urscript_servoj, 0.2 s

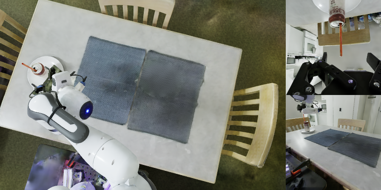R joints -66 56 89 -146 33 183 -103, 502 297 249, 29 82 -49, -94 33 1, 88. Camera 391 -190 1253, 14 3 -99, 26 -97 1
servoj([-1.1529, 0.9803, 1.5479, -2.5558, 0.5806, 3.2019, -1.7902])
rq_move(1)

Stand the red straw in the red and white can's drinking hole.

servoj([-1.1495, 0.9776, 1.5453, -2.5549, 0.5806, 3.2082, -1.7936])
rq_move(0)
